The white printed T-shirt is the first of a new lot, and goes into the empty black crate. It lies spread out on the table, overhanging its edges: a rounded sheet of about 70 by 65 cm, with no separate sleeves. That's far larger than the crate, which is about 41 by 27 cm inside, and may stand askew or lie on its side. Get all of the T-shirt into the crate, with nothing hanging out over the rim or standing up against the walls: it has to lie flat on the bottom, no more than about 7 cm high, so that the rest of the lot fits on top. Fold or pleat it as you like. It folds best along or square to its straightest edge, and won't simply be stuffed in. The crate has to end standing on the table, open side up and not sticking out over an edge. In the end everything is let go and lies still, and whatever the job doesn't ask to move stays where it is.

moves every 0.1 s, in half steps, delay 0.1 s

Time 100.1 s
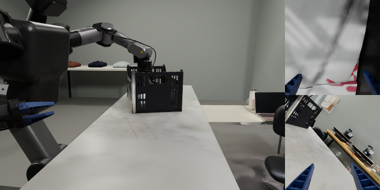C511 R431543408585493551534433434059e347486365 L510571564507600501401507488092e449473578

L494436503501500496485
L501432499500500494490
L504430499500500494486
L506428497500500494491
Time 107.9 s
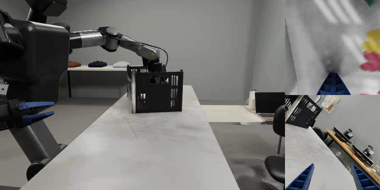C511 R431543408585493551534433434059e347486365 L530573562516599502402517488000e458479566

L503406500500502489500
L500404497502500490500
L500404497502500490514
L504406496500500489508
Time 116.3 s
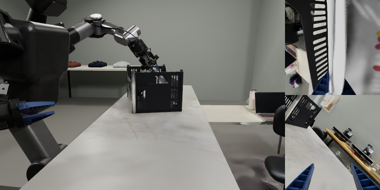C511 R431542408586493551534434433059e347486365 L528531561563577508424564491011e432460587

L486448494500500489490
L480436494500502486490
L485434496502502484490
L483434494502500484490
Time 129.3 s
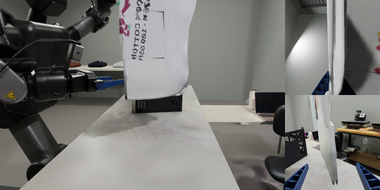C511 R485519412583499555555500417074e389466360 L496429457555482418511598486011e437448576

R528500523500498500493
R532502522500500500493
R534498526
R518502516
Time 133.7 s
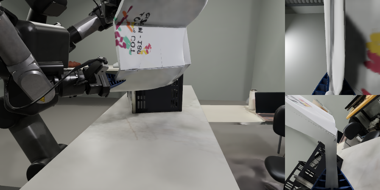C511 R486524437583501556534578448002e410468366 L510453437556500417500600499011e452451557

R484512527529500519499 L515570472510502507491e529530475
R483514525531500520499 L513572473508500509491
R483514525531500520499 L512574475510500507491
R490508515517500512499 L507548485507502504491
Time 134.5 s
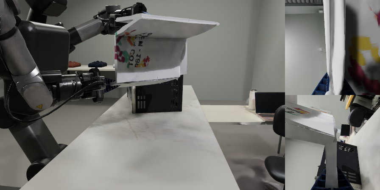C511 R481529444583501556514597478002e416474368 L515476430556513418492599510011e459458550

R491512514522500514499 L504566487511502506491e516528485
R493510513518500510499 L503560489508502506491e516528488
R494508511518500510499 L502560490506500509491
R496506513522500512499e500526497 L500572489510500507491
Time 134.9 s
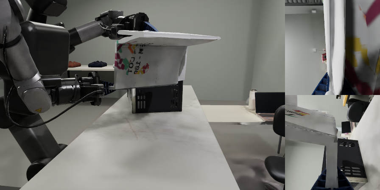C511 R480532446583502556504599490002e418477368 L516485428555518419490598515011e461461547

R496506513520500509499e496526496 L500572492510502507491
R497504511518500507499 L497576494510502507491
R497506511520500509499 L497586494510502507491
R498504510520500509498 L496590496511502509491e514540489
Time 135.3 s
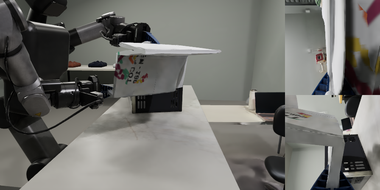C511 R478537449583503556492600505004e419483368 L518498427555524420486597520011e463466544

R500502508521502507498 L494592497511502509491
R501500507523502506497 L492592497510502510491
R501500507520502506496e493528496 L490592498511502509491
R506498503520502506496e489526494 L490594498511502509491
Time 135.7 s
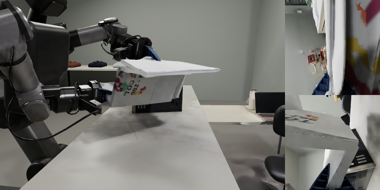C511 R476541451582504557484597518006e420487369 L518510426554530421483595525010e465471543

R508496500523502506495 L489590497511502509491
R511496497518502505494 L487582498511502509491
R510488499511502500494 L486562500510502507491
R513484496511504497493 L486556500507502507491e504530496
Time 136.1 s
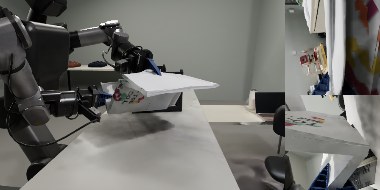C511 R475545452582505557474592530008e419491369 L519522426554536424480593530010e466476540

R513482496513504499493 L484556498507504507491e504534496
R514482495511502497493e487508493 L484554498506502509491
R514480495510502496492e486508491 L485546496504504507491
R517482489507504496492 L483542497506504506491
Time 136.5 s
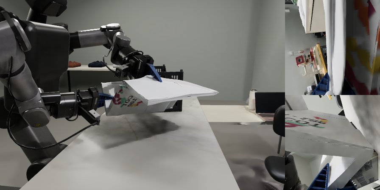C511 R475546453582504558470588536009e418493369 L520527426553539425478592532010e466479539

R516480490506504494492 L482542498506504506491
R517480492506504494492 L482542498506502506491
R517478492506504494492 L483542497506502506491
R516478493506504494492 L482542498506504506491
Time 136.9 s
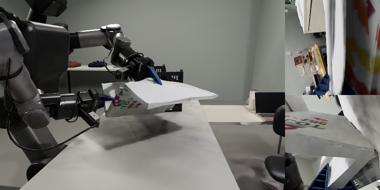C511 R475547452582504558468586539010e418494368 L520529426553540425478592533010e466480539

R516478493504504493492 L482540498506504506491
R517478492503504492492 L480536500503504506491
R517476492503504492492e493500496 L482532498503504506491e501516501
R517474492503504492492e492500494 L482528498503504506491
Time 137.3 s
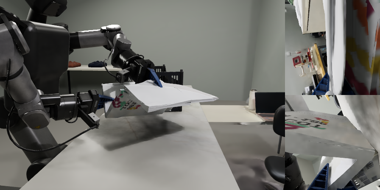C511 R474547453582505558467585540010e418495368 L520531426553540425478591534010e466481538

R519474490500504492491 L480526497503504506491
R517474489500504492491 L480526497503504506491
R519474490502504490491 L480524497504504504491
R517474492502504490491 L480524497503504503491
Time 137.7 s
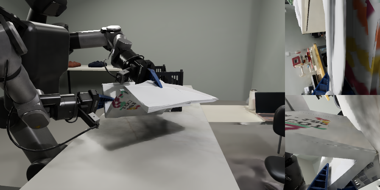C511 R474547453582505558467585540010e417495368 L520531426553541425477591534010e466482538

R517474492502504490491 L480526497
R517474492503504492491 L479526498503504506491
R517474492503504492491 L479526498503504506491
R517474492502504490491 L480526497503504506491
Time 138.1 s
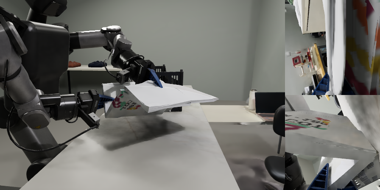C511 R475547452582505558467585540010e417495368 L520531426553540425477591533010e466482539

R517474492502504490491 L479526495504504504491
R517474492502504490491 L480526497504504504491
R517474492500504492491 L480524497503504503491
R517476492500504492491 L480526497501504504491
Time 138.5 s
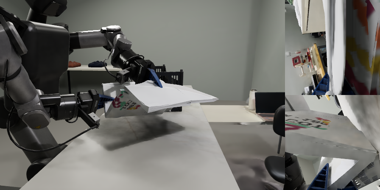C511 R475547452582505558467586540011e417495368 L520531426553540425478591534010e466482538

R517474492502504490491 L480526497503504506491
R517474492502504490491 L480526497503504506491
R517476492502504490491 L480524497504504504491
R517476492503504492491 L480524497504504504491
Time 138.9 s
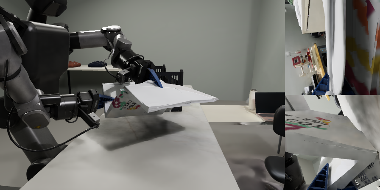C511 R475547452582504558467586540011e417495368 L520531426553540425477591533010e466482538

R517476492502504493491 L480524497504504504491
R517474492500504492491 L480526497501504504491
R516474493502504490491 L480524497501504504491
R516474493502504490491 L480526497503504506491
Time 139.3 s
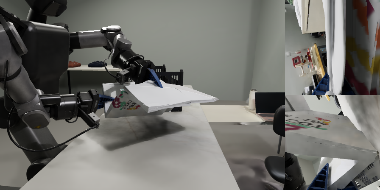C511 R475547452582505557467585540011e417495368 L520531426553540425477592533010e466482538

R517476492502504490491 L480524497504504504491
R517476492502504493491 L480524497503504503491
R517476492502504493491 L480524497503504503491
R516474493503502492491 L480524497503504506491
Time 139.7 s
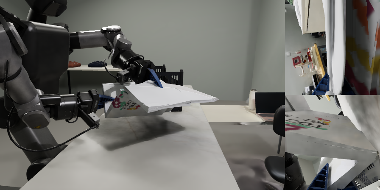C511 R475547452582505557467585540011e417495368 L520531426553540425478591534010e466482538

R517474492502502490491 L479524495503504506491
R517476489500504492491 L479524495503504506491
R516476490500504492491 L480524497503504503491
R517476492500504492491 L480524497503504503491
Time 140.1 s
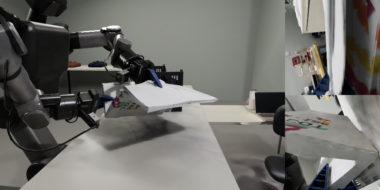C511 R475547452582504557467585541011e417495368 L520531426553540425477591534010e466482538

R517476492500504492490 L480524497503504506491
R516476493500504492490 L479524495503504506491
R516474493502502490490 L480524497504504504491
R516474493502502490490 L480524497503504503491
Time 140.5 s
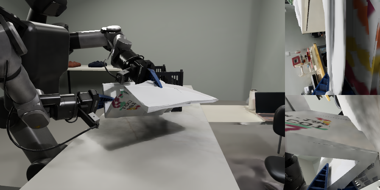C511 R475547452582504557467585540011e417495368 L520531426553541426477591534010e466482538

R517476492500504492490 L480524497501504504491
R517478492500504492490 L480524497503504506491
R517476492502504493490 L480524497503504506491
R517476492503504492490 L480524497503504503491
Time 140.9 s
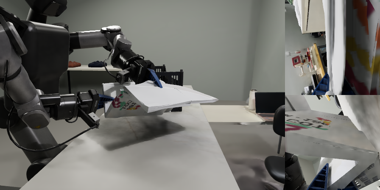C511 R475547452582504557467586540011e417495368 L520531426553541426477591533010e466482539

R516476493502504490490 L480524497503504503491
R516476493500502492490 L480524497503504506491
R517476492500502492490 L479524495503504506491
R517474492502504490490 L479522495501504504491
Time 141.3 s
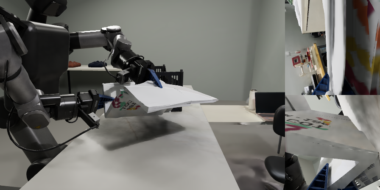C511 R475547452582504558467585540011e417495368 L520531426553541426477591534010e466482539

R516476490502504490490 L480522497503504503491
R516476490502504493490 L480524497504504504491
R517476492502504493490 L479524495503504506491
R516476493502504493490 L479524495503504506491
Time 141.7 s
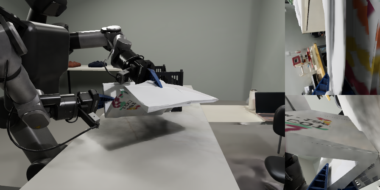C511 R475547452582504557467585540011e417495368 L520531426553541426477591534010e466482539

R516476493500504492490 L480524497501504504491
R516476493502502490490 L480524497503504503491
R516476493502502490490 L479524495504504504491
R517478492500504492490 L479524495503506506491
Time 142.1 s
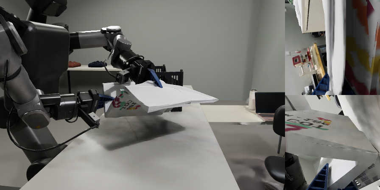C511 R475547452582504557467585540011e417495368 L520531426553540426477591533010e466482539

R516478493502504493490 L479524495503506506491
R514476495502504493490 L480524497503504506491
R514476495503504492490 L482524498
R516476493502502490490 L482524498
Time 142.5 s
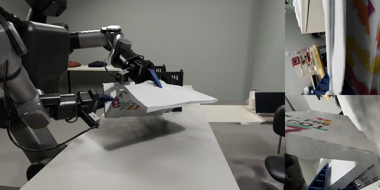C511 R475547452582504557467586540011e417495368 L520531426552541425477591534010e466482538

R516476493500502492490 L482524498
R517476492500504492490 L482524498
R517476492502504493490 L482524498
R514476492502504493490 L482524498
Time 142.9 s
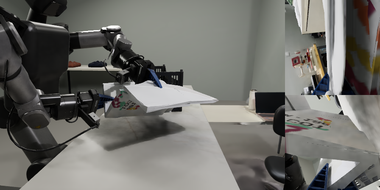C511 R475547452582504557467586540011e417495368 L520531426552541425477591534010e466482538

R516476493503504492490 L482524498
R516476493502504490490 L482522498
R517476492500504492490 L482522498
R516476493500502492490 L480524497
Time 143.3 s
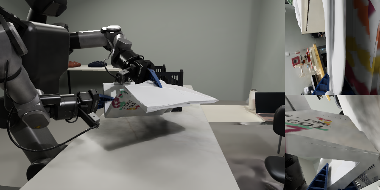C511 R475547452582504557467586540011e417495368 L520531426553541425477591534010e466482538

R516476493502502493490 L480524497
R516476490502504493490 L480524497
R516478490500504492490 L480524497
R516478493500504492490 L480524497
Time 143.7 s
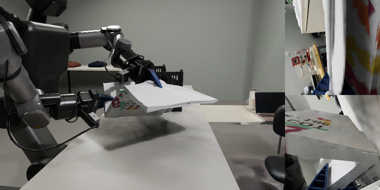C511 R475547452582504557467585540012e417495368 L520531426553541425477591534010e466482539

R516478493502504490490 L480524497
R516476493503502492490 L480524497
R514476492502502493490 L480524497
R516478490500504492490 L480524497
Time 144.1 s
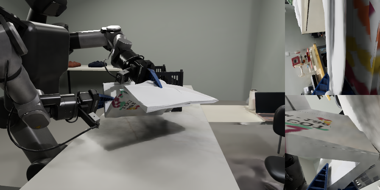C511 R475547452582504557467585541012e417495368 L520531426553541425477591534010e466482539

R516478490500504492490 L480524497
R517478492500504492490 L480524497
R516478493502504493490 L480524497
R516478493502504493490 L480524497
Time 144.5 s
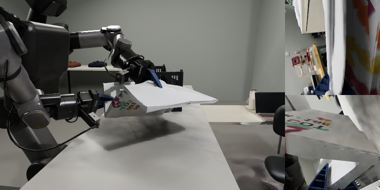C511 R475547452582504557467586540012e417495368 L520531426553541425477591534010e466482539

R516476493503502492490 L480524497
R516476493502502490490 L480524497
R516478493500504492490 L480524497
R516478493500504492490 L480524497
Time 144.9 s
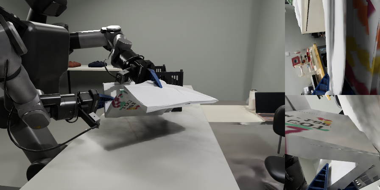C511 R475547452582504557467585540012e417495368 L520531426553541425477591534010e466482539

R514476495502504493490 L480524497
R514476495502502493490 L480524497
R514476495503502492490 L480524497
R514476492500504492490 L480524497
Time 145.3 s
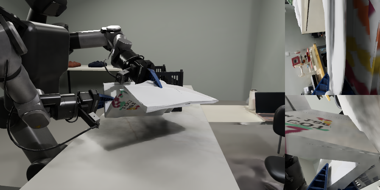C511 R475547452582504558467585541012e417495368 L520531426553541425477591534010e466482539

R514478492500504492490 L480524497
R514478492502504493490 L480524497
R516478490502504493490 L480524497
R516478490502504493490 L480524497
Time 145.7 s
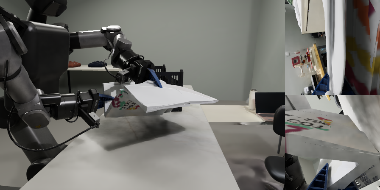C511 R475547452582504557467585540012e417495368 L520531426553541425477591534010e466482539

R514478492503504492490 L480524497
R514478492500504492490 L480524497
R516478493500504492490 L480524497
R516478493502502493490 L480524497
R516478493503502492490 L480524497
R516478493500502492490 L480522497
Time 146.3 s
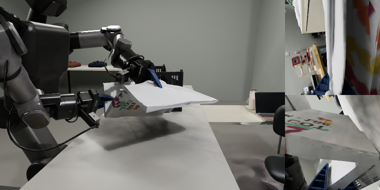C511 R475547452582504557467585541012e417495368 L520531426553541425477591534010e466482539

R514478492500504492490 L480522497
R514478492502504493490 L480524497
R514478492502504493490 L480524497
R514478492502504493490 L480522497
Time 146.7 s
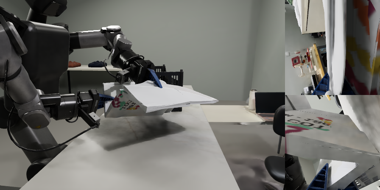C511 R475547452582504557467585540012e417495368 L520531426553541425477591534010e466482538

R514478492502504493490 L480522497
R514478492502504493490 L480524497
R521470490516506496490 L473534495504506504491
R530462491528508500490 L466544494506508506491
R524470493532506505490 L466542494504508507491
R518476496532506508490 L469536494504506507491
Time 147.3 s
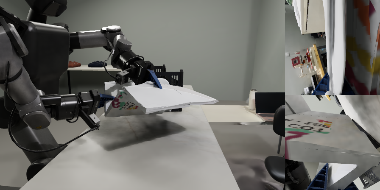C511 R476546453583501556462576554012e417497368 L519533426552541425477591534010e466482538

R514484497531504509490 L472530494503506506491
R513488499531504512490 L473526493503506506491
R510492499532502513490 L475520491501506504491
R507494502534502515490e493518501 L476516490501506504491
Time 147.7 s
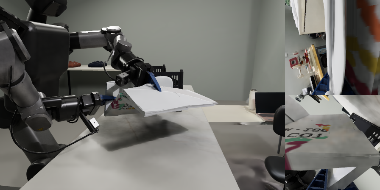C511 R476546453583499555456559567012e417499369 L519535427552543426476590535010e466483539

R508496500522502509490e493514498 L476508493501506504514
R507494499513502504491 L475502497501506504510
R507492499506502500492 L473492501503504503536
R503496500 L487482510504502501529
